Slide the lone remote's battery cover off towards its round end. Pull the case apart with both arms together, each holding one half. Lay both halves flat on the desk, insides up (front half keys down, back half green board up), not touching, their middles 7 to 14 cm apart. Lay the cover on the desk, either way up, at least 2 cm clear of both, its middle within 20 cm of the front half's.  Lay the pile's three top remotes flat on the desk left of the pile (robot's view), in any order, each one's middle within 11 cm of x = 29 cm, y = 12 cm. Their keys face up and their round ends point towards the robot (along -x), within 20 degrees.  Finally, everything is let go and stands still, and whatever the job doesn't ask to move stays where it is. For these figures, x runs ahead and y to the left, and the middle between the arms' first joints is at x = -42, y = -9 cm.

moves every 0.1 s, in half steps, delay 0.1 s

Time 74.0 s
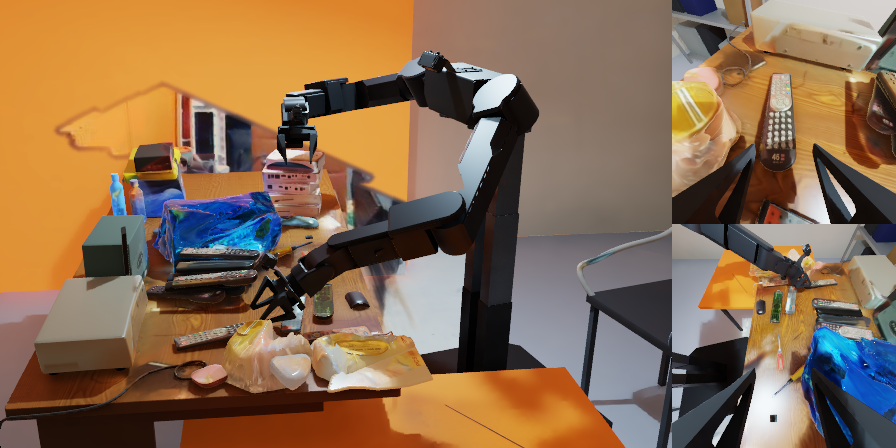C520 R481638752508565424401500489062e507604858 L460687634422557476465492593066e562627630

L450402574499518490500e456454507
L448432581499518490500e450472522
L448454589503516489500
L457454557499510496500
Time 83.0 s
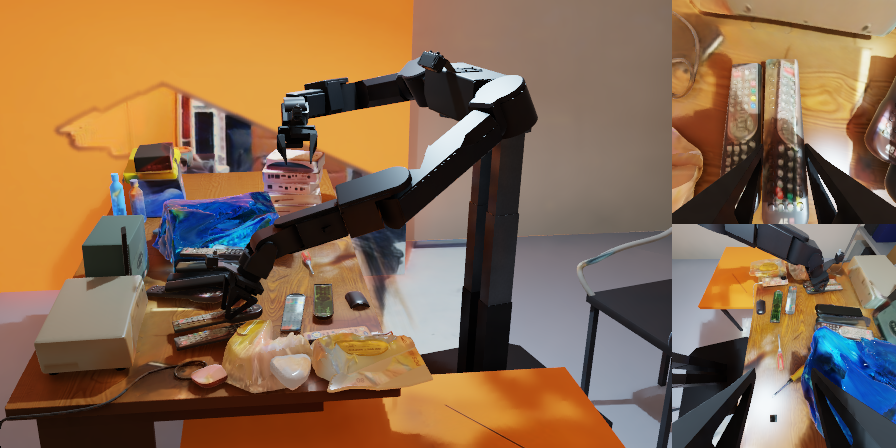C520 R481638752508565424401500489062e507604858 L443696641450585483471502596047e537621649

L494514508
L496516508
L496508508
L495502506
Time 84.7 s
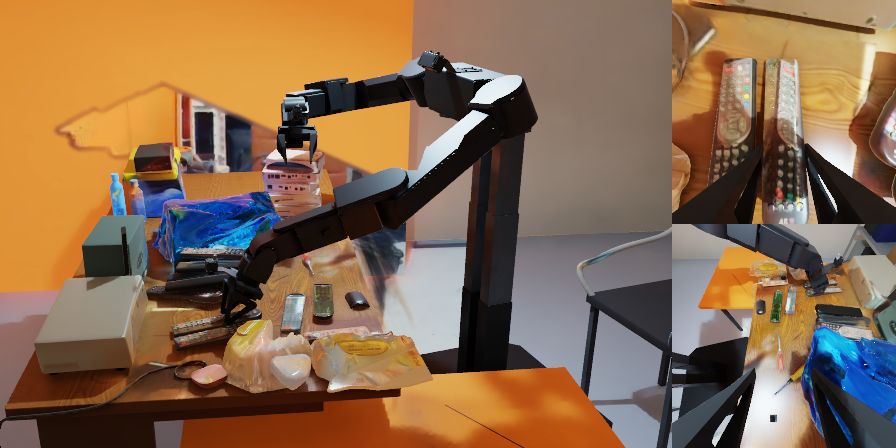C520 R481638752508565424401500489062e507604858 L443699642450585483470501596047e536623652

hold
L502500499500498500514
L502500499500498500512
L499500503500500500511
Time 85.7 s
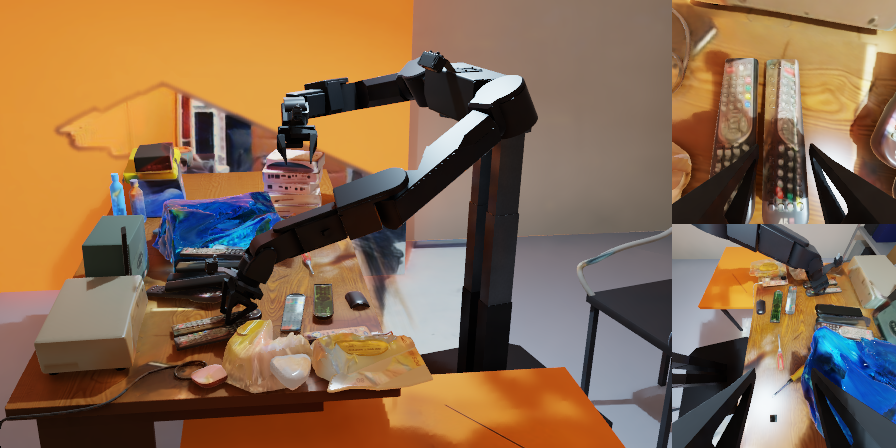C520 R481638752508565424401500489062e507604858 L443699642451585482469502595058e536622651

L517424522502508506500
L529398506499506511500
L532412522497510524500
L526440557495516533500
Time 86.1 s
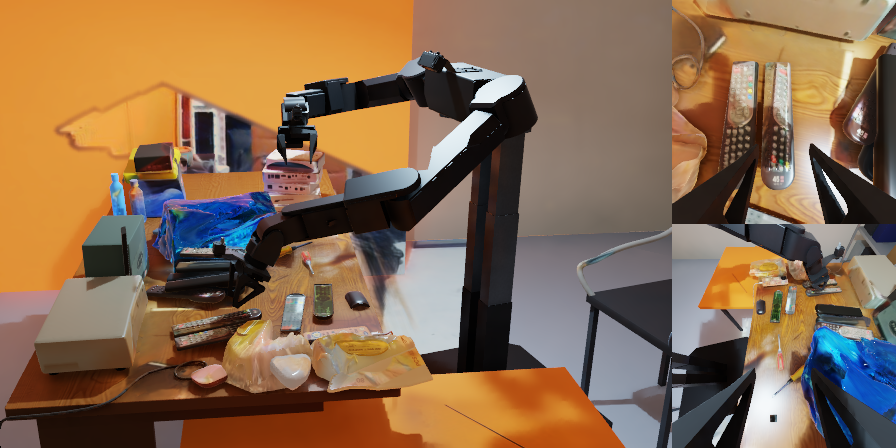C520 R481638752508565424401500489062e507604858 L447684645445581482469500595058e543621642

L526478565498518521500
L538508568500518519500e547546481
L538502549494512529500e553552482
L537506532500508519500
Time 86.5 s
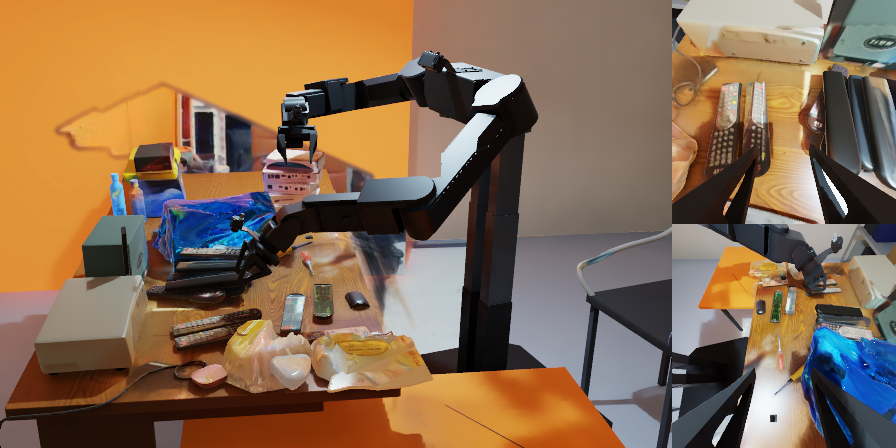C520 R481638752508565424401500489062e507604858 L449680658430570487479498598058e550624637

L538506541497512518500
L531492547496512528500
L535502537498510520500
L540512540497510518500
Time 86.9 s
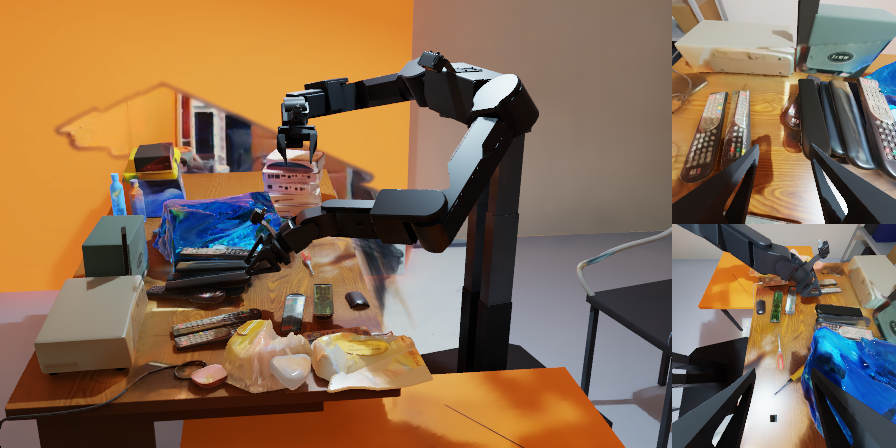C520 R481638752508565424401500489062e507604858 L455681671418556493489495599058e556632637

L534496542494510527500
L537506537499510517500
L538512543497512518500
L534500544494512527500
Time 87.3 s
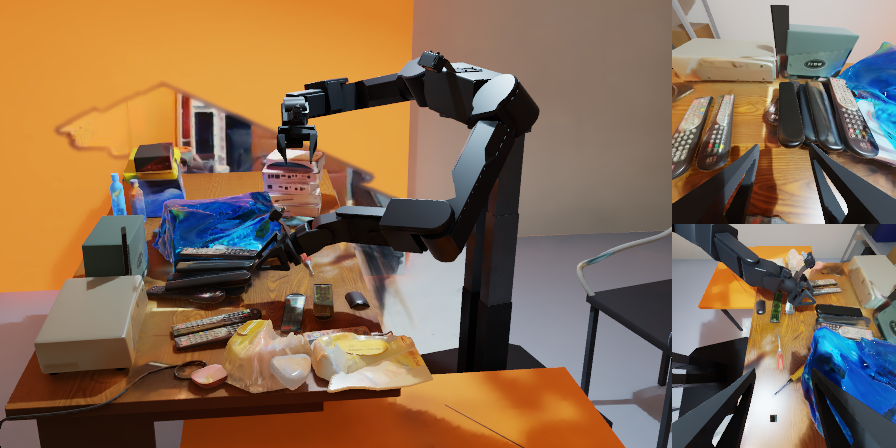C520 R481638752508565424401500489062e507604858 L458678679408539497495496600058e560639638

L535508537496510516500
L538516547496510516500e529538512
L532502557496512526500e529544518
L534514550501510516500
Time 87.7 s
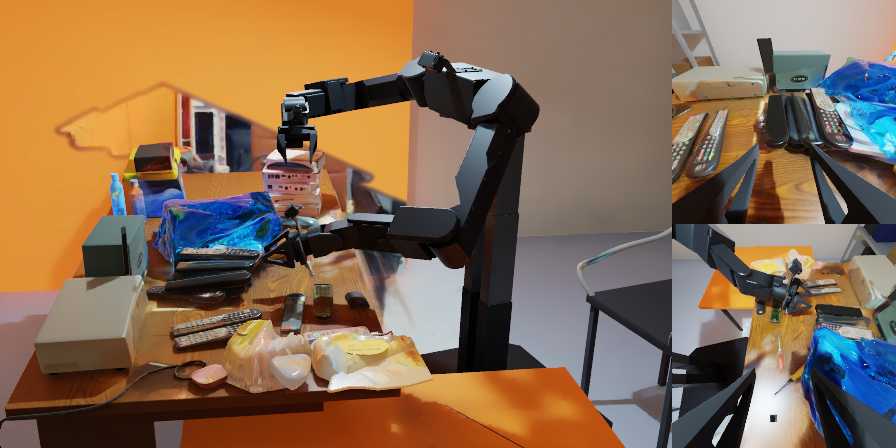C520 R481638752508565424401500489062e507604858 L463678686403523502502500600058e564644640

L519520563500508508500
L505516572499506509500
L504526580500508506500
L510538560
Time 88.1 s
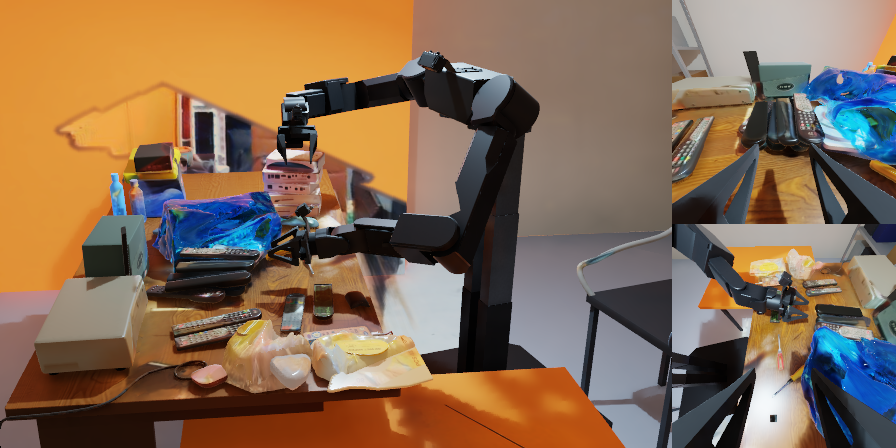C520 R481638752508565424401500489062e507604858 L464678697401515506506500600058e564649644

L499536532
L488526521
L485522528
L489518524
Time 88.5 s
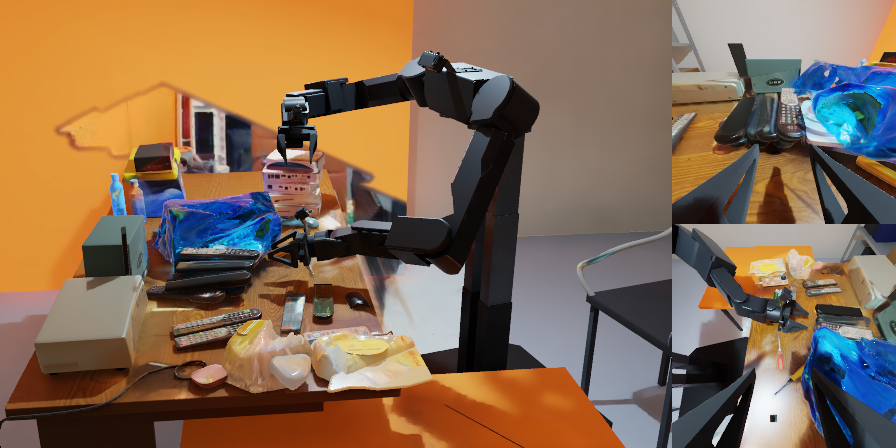C520 R481638752508565424401500489062e507604858 L463683705402516507507499600058e561653651

L492516515e496512520
L490510507e496510516
L491510505
L488510502
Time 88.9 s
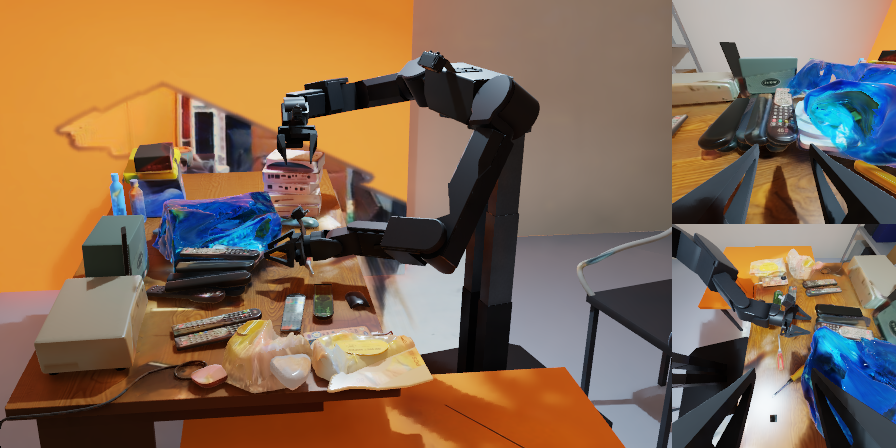C520 R481638752508565424401500489062e507604858 L460684708401516507507500600058e559654654

L487508500
L485504500
L491502499
L495500497
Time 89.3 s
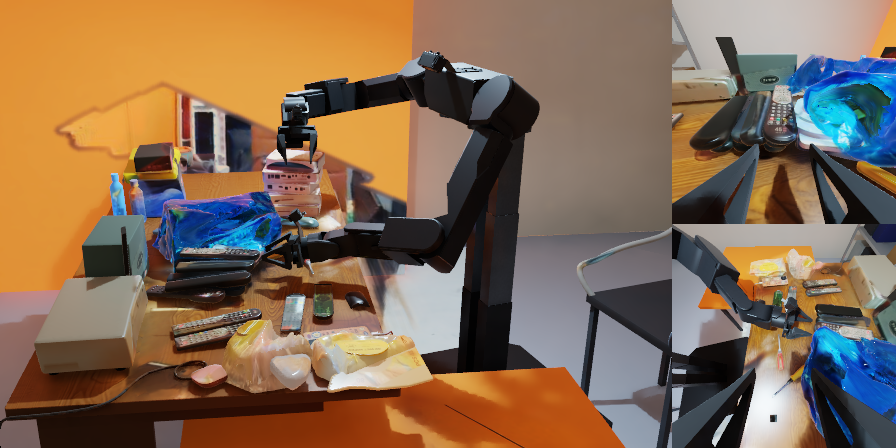C520 R481638752508565424401500489062e507604858 L459686708402517507508500600058e558655656

L496496495
L496496495
L496496495
L497496497
L497498497
L497498497
L497498497
L497496499
hold
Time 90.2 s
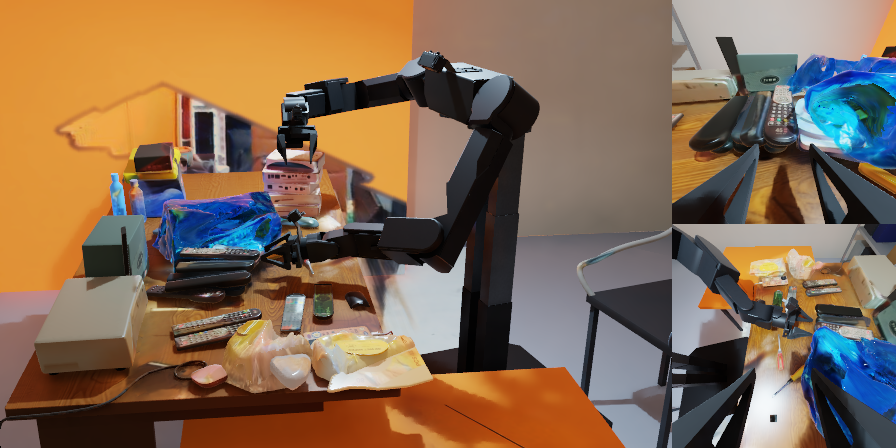C520 R481638752508565424401500489062e507604858 L459686708402516507507501600058e558655656

hold
hold
L493500498
L487498498
L476498497
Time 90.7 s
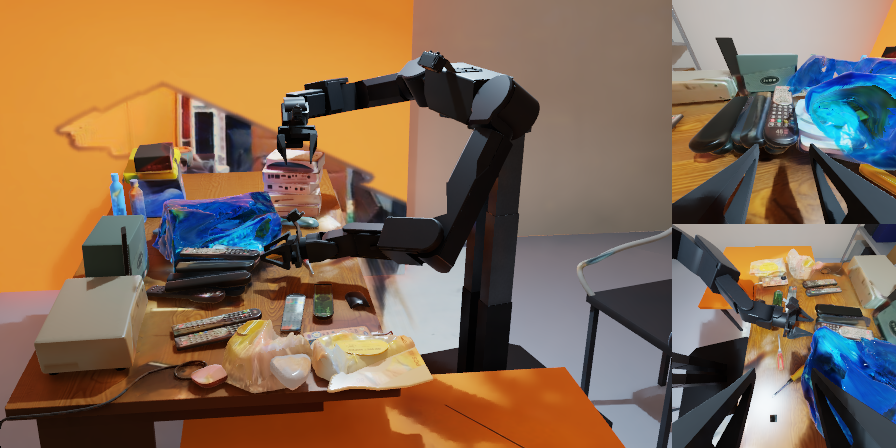C520 R481638752508565424401500489062e507604858 L458686707402517507507501600058e558654656

L473498502
L478500505
L484502503
L485502500
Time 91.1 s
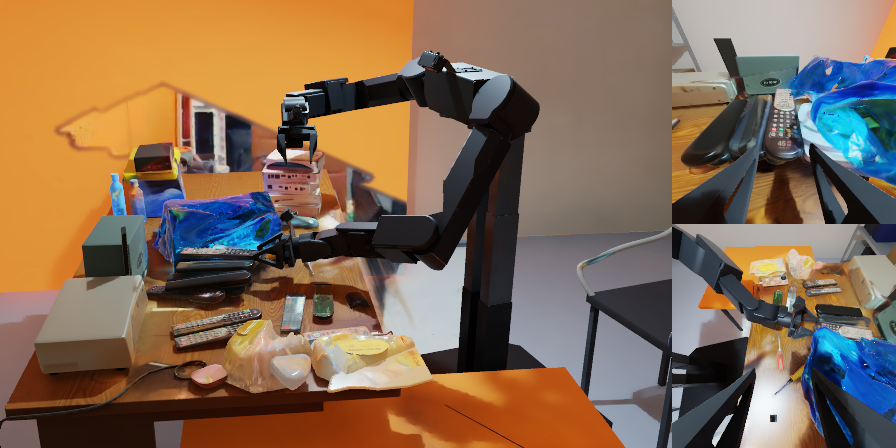C520 R481638752508565424401500489062e507604858 L454686707402516507507501600058e555653658

L484500501
L484498503
L485500505
L485500505
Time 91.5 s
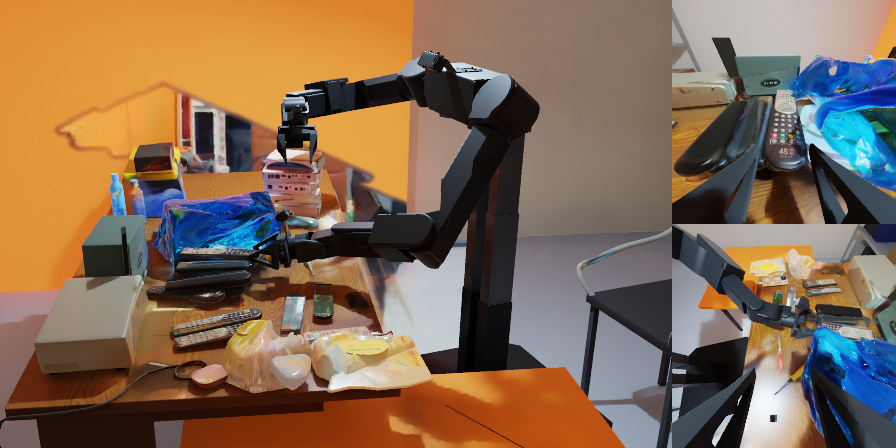C520 R481638752508565424401500489062e507604858 L451686707402516507507501600058e553652659

L490500503
L497500503
hold
L501502504
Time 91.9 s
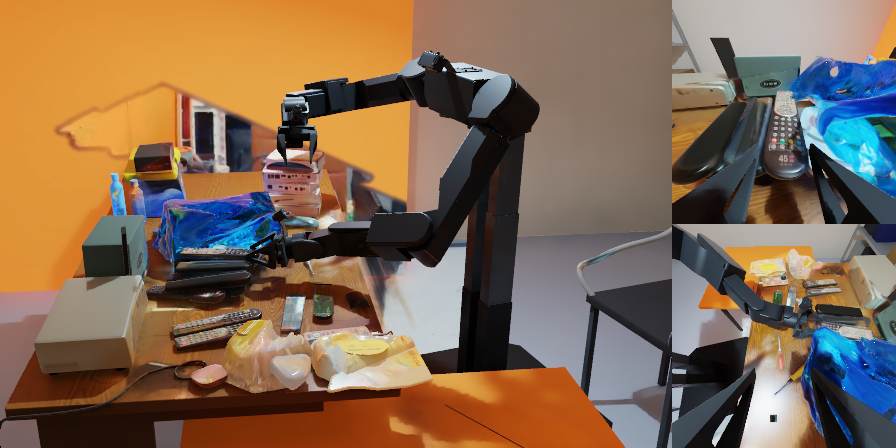C520 R481638752508565424401500489062e507604858 L450685707402516507507501600058e552652659

L501502504
hold
L501502504
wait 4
L501502502501500502466
L501502502501500502466
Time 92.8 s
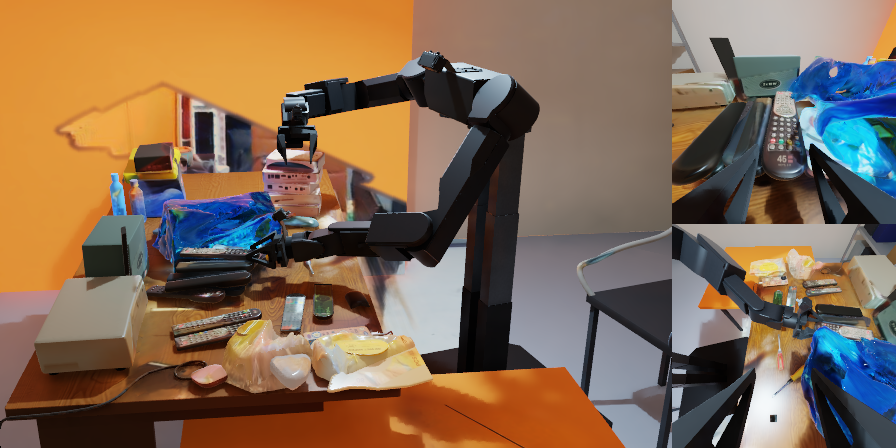C520 R481638752508565424401500489062e507604858 L449685708401516507507501600053e552652660

L500504500500500500478
L499500498500500500478
L500500500500500500478
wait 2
L506496498500494500490
L510494497500488500490
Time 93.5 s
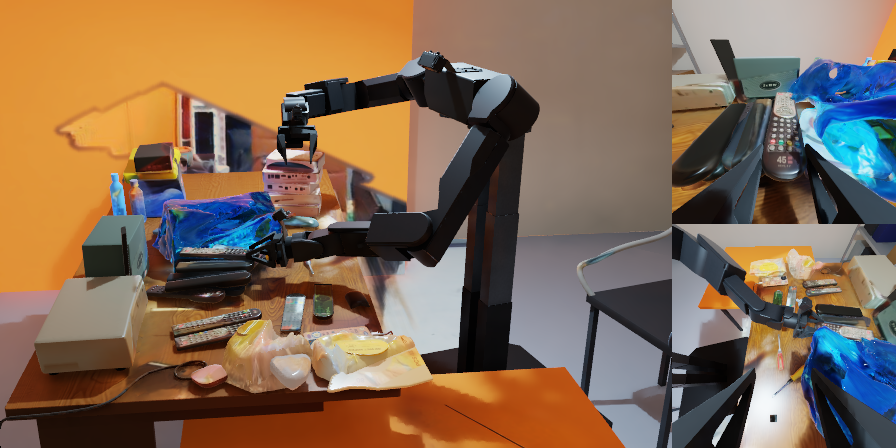C520 R481638752508565424401500489062e507604858 L449685707401515505505501600047e552652660

L519488500502490499490
L526482504503492501490
L524474495503494501490
L519470480501494502490
